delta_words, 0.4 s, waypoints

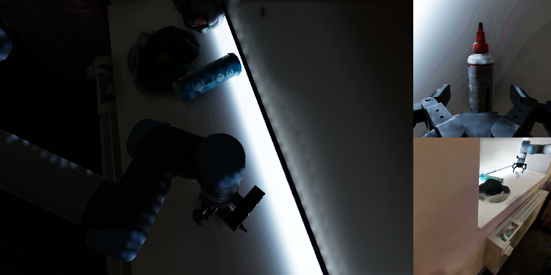R 29 655 152, 2 100 0, -68 1 -74, 85. Camera 702, 0 89 45, 100 0 0

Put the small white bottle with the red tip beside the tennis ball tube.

R down 15 away 3 tipaway 0
